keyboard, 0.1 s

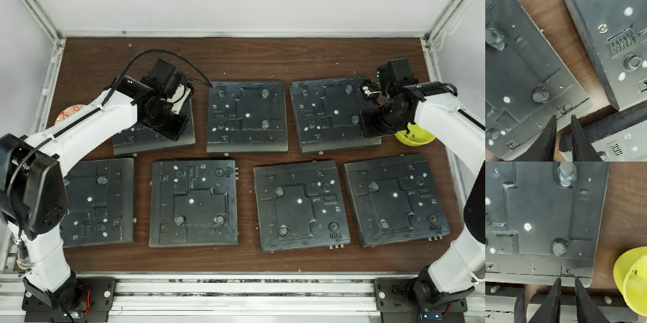R 324 795 399, -5 97 23, 98 0 21, 17. L -173 796 399, 11 97 21, 88 0 -48, 18. Camera 861, 0 93 36, 100 0 0

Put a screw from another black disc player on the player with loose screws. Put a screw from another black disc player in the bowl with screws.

L> f1
